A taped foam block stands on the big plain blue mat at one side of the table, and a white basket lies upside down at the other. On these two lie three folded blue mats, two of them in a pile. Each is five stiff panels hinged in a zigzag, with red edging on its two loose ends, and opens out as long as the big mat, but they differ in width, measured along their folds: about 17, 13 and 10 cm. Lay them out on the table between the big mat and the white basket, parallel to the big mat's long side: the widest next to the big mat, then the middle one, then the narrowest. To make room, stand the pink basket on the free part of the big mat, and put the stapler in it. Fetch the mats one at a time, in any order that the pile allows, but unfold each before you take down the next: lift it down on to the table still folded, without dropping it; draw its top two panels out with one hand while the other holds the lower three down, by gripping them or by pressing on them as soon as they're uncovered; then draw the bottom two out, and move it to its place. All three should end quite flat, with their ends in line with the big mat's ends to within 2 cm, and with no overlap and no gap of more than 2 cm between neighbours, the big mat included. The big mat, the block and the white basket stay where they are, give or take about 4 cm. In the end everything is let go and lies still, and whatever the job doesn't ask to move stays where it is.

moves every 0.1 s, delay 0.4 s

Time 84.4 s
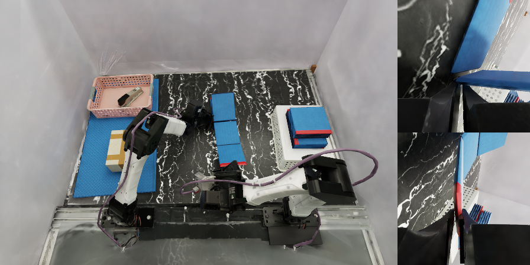C559 R520713343492540591497408540008 L510740413558556560537417542000

R499502499 L496500495
R499502499 L496500495
R499502499 L496500495
R501511496501498497493 L493493498
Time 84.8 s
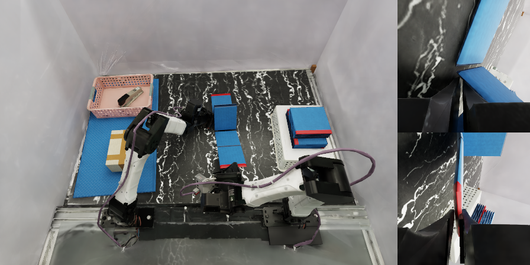C559 R520712343492539592499408540008 L510740415558554561537416540000

R502520492501498496493 L489486502
R503527491501498496493 L484484516499496501500
R504530490501498497493 L480482530499494502500
R506525493 L481481536500493501500
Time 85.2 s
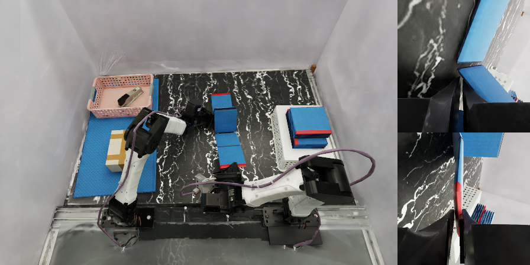C559 R520712343492539592499408540008 L510740415558554561537416540000

R505522494 L480482548503493500500
R505521495 L480482559506493498500
R505523494 L482481565507493497500
R506524494 L482481567508494497500
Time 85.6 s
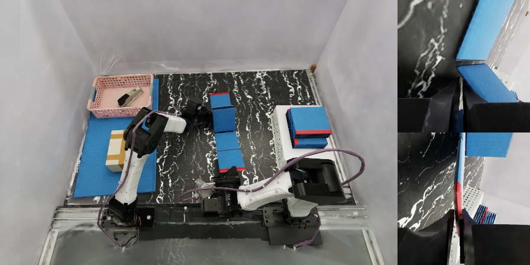C559 R520719340492540591494408540008 L509740416557559557539419544000

R506524493 L483480565509494496500
R506522494 L484480559509495496500
R506516495 L482473557511495494500
R506510497 L481466554513495492500
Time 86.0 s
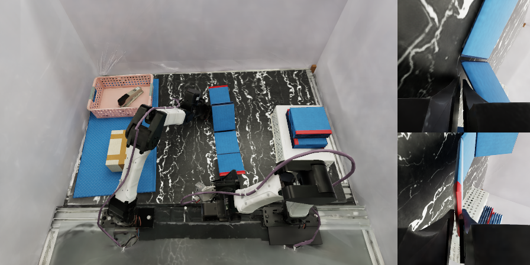C559 R520724339492540591495409540008 L507740429556559558538419545000

R506505498 L475454543513495492500
R507504499 L469441533513495492500
R507504499 L472440526512495493500
R507504499502500498493 L474428517513496494500
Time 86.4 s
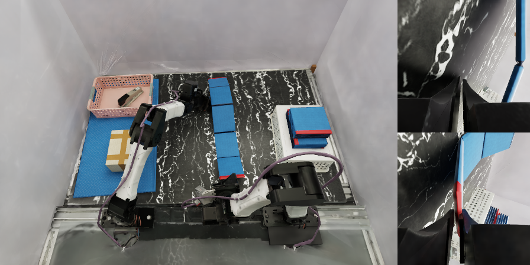C559 R519728338492540591496409540008 L505740441558556560536417542000

R507503500502500498493 L480428516513497494500
R505502500 L486429515514497494500
R505502500 L492429520516497493500
R503501500 L495429521517497493500
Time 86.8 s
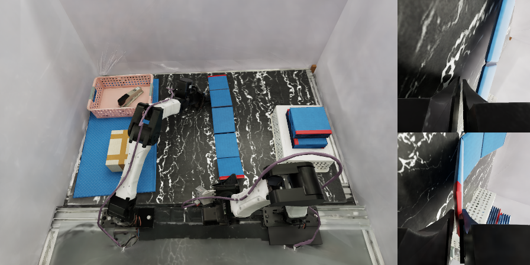C559 R520729338491540591497408540008 L500740444558555560534417544000

R502501500 L496429522517497492500
R502501500 L496429522517497492500
L497430522517497492500
L493421515516499493500
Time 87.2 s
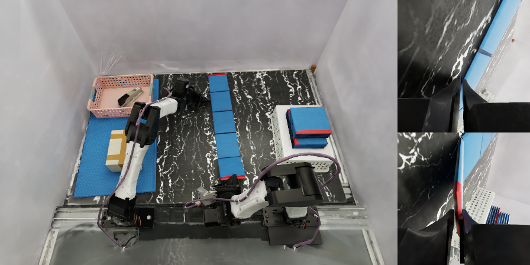C559 R521729338492538592496408538008 L497740443556558559535419546000

L492422507514500494500
L495439501511501495500
L499456492507503496500
L502474487504504497500
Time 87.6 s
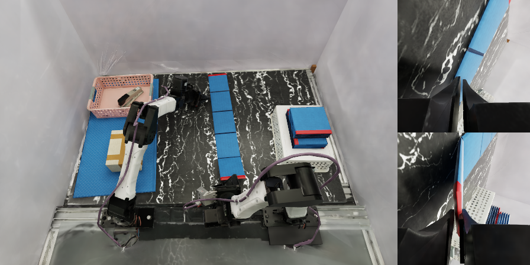C559 R521729338492538592497408538008 L495731445556554563533416542000

L503484483502504498500
L504482486503504498500
L505476489504504498500
L506474492505504498500
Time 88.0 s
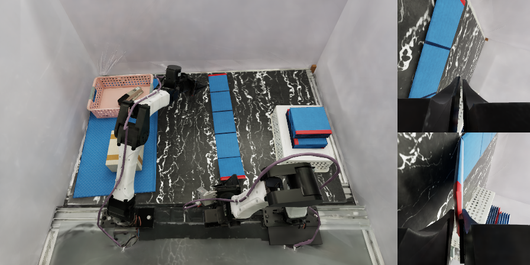C559 R521729338492538592497408538008 L492715445557547567530412536000

L505477492504504498500
L505482491504504498500
L505485490503504499500
L505486491503504499500
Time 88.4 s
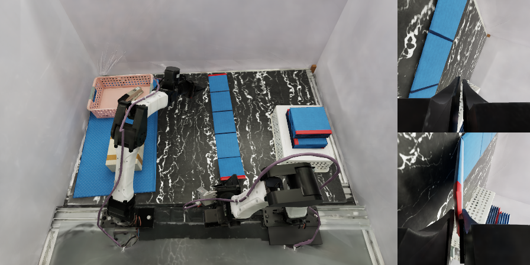C559 R521729338492538592497408538008 L491713441558548566530412537000

L506486494503504499500
L506486495504504498500
L506488497504503498500
L506490497504503498500
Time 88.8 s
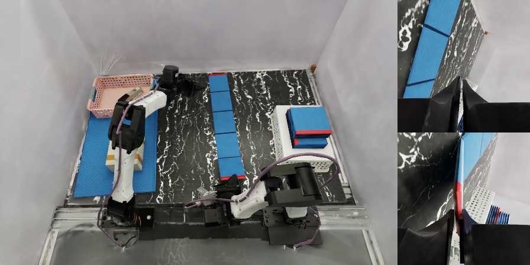C559 R521729338492538592496408538008 L491711439558548566530412537000

L507490498504503498500
L507488499504503498500
L506487500504503498500
L505489500504502499500
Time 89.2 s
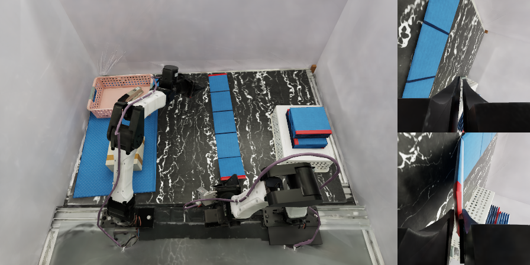C559 R521729338492538592496408538008 L491710438558548566531412537000

L504491501504501499500
L503494502503501499500
L501497502
hold
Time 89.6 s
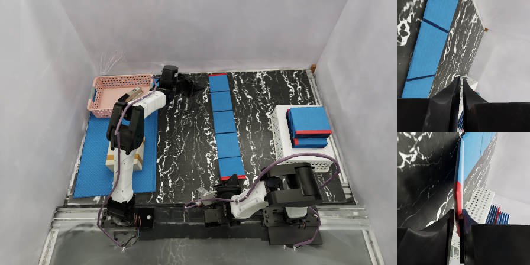C559 R521729338492538592496408538008 L491709438560547565530412536000

L500502500
L500502501
L500502501
L500502501
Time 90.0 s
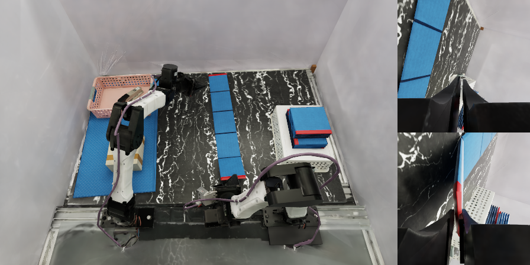C559 R521729338492538592496408538008 L492707438561544566530410533000

L500502501
L500502501
L500502501
L500502500
hold
L500502501
L500502501
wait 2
L500502500
L500502500
L500503500
L500503500
R514500502 L500503500
R526500503500500501493 L500503500
R528500503 L499503500
R524498502 L500503500
R516498502499500504493 L500502500
R516498502500500504493 L500502500
R514498502500500503493 L500502500
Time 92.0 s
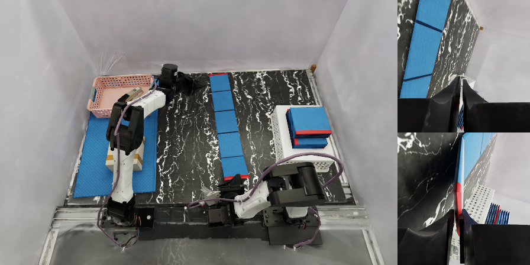C559 R528729338493538592494407538008 L492706438561544566529410532000

R511498502 L500503500
R508498502 L500502500
R507498502 L500502500
R507498502 L500502500
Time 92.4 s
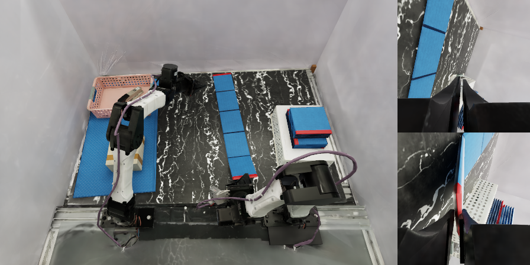C559 R534729339492539592496408538008 L492706438561544566529410532000

R507498502 L500502500
R508497502 L500502500
R505497502
R503497502
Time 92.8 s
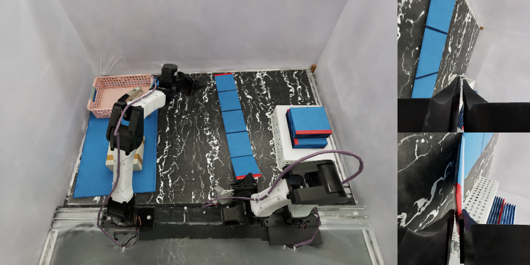C559 R536730339492539592496408538008 L492706438561544566529410533000

R500498501
R499498501
R499498501
R499498501
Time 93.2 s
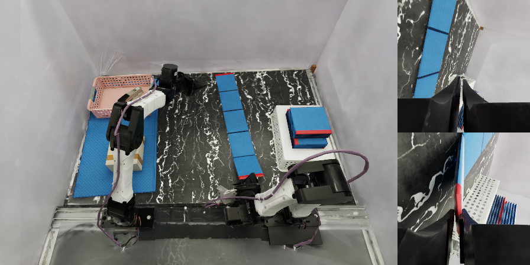C559 R539729339491539592496408539008 L492706438561544566530410533000

R499498501
R499498501
R499498501
R499498501
R499498501
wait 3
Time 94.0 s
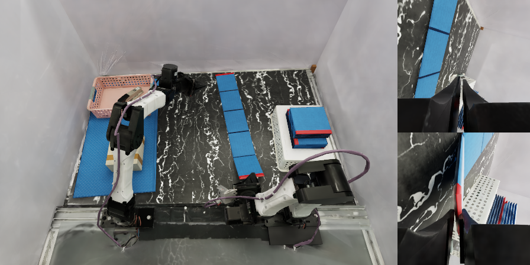C559 R539729339491539592496408539008 L492707438561544566530410533000

hold
R500499501500503499493
R501499501500506498493
R500499501500506498493
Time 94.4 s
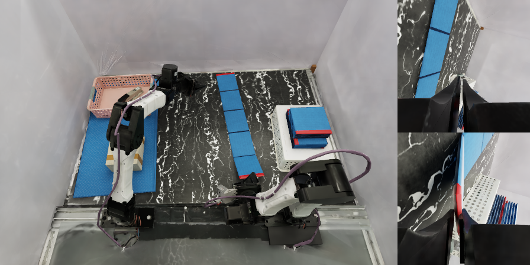C559 R539729339492539592497408539008 L492707438561544566530410533000

R498499500500504500493
hold
hold
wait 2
R498499500
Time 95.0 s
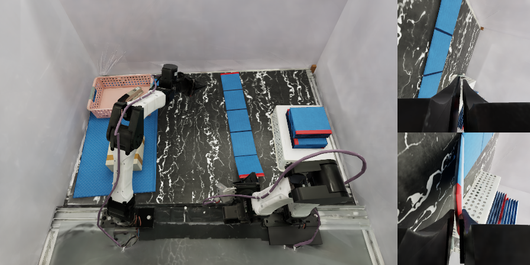C559 R539729340496539592497408539008 L492707438561544566530410533000

R497499500
R498499500
R498499500
R498500500
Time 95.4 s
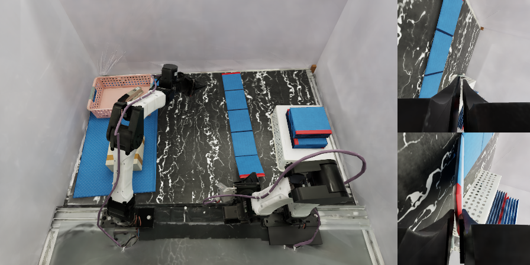C559 R539729339497539592498408539008 L492707438561544566530410533000

R498500500
R498500500
R498500500
R498500500
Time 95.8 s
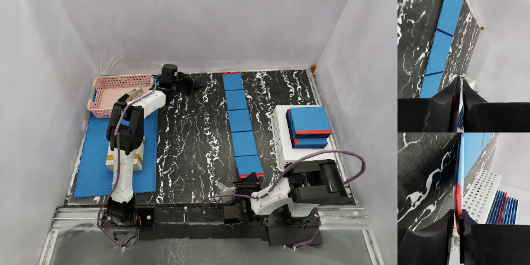C559 R539729339497539592497408539008 L492707438561544566530410533000

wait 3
R499501500500500500521
R499502500500500500521
R499504499500500500519 L513500492501502499540
R499505498 L526499485501505498540
R499505498 L532499481502506498540
R500507493 L539500475502507497539
R499509488501500503500 L540500474503507496535
R499509485501500503500 L533499478503506496522
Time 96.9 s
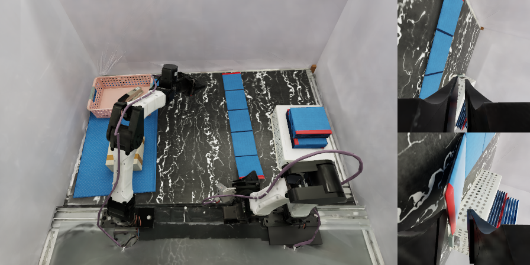C559 R540730339498540592495408540027 L493707438561544566530410533038

R502505477 L533496478504506495500
R507501471501501503500 L534494478504506494500
R509497471 L531496479504506494500
R513485479501503501500 L535496477504507494500
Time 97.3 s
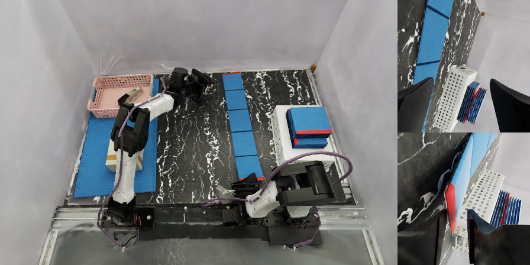C559 R539734337497540592495408540027 L506708430568542560531409529076

R517472489502505500500 L537497476504507494500
R515467495502505499500 L533499478503506495500
R517463508499507500472 L532503477502506495500
R520461520497510499472 L530504477502506496500
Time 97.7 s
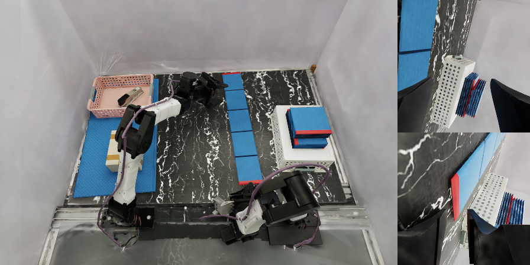C559 R537735328493541591496409540027 L516706424573537557528407524076

R524460530495512498482 L530504478502506495500
R523469526497509495500 L522504484502504496500
R525472524496507492500 L523503483502504496500
R528473524495506490500 L525501482503505495500
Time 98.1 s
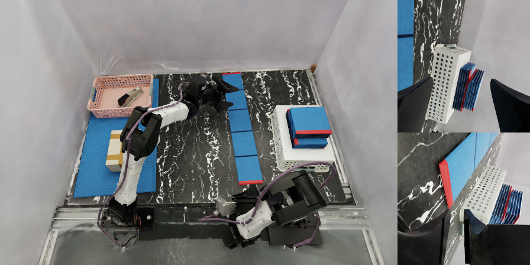C559 R538727328498543590504410543000 L527705417578532553526405520076

R531470527493509493500 L529500479504505495500
R535467527492510495500 L534499476504506494500
R533468523491508496500 L535498476504506494500
R532469521490507496500 L535494477505506493500
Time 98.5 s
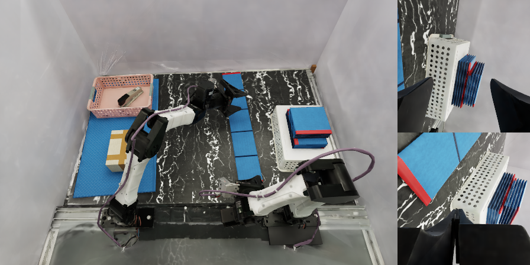C559 R544719336509548587513413547000 L534705412582529549524404517076

R524477514492503495500 L524491487505504493500
R523478512491502496500 L524487488505503492500
R525477511490502497500 L525485487506503492500
R530473514490504500500 L530485484506504491500
